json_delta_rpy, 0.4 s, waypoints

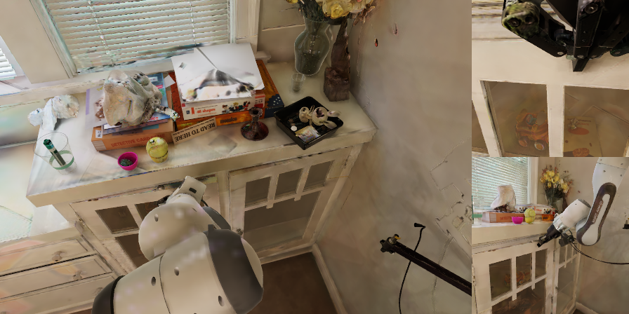R 716 -84 -124, 71 -7 -70, -13 -99 -2, 0. Camera 148 -3 747, 55 -30 -78, -48 -88 0

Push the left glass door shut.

{"arm": {"position": {"x": 14.2, "y": 1.3, "z": -3.1}, "rotation": {"roll": -1.4, "pitch": -0.1, "yaw": 1.0}}}
